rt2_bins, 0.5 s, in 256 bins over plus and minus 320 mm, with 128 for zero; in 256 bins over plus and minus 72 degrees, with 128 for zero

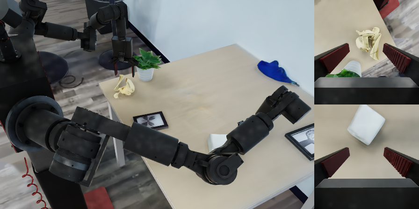R 619 -407 105, 0 24 -97, 100 3 0, 86. L 404 255 121, 0 1 -100, -79 61 1, 86. Camera -9 -903 985, 35 66 -66, 89 -46 0

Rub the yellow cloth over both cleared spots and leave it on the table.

0 128 128 128 128 128 128 0 127 130 112 128 128 122 0
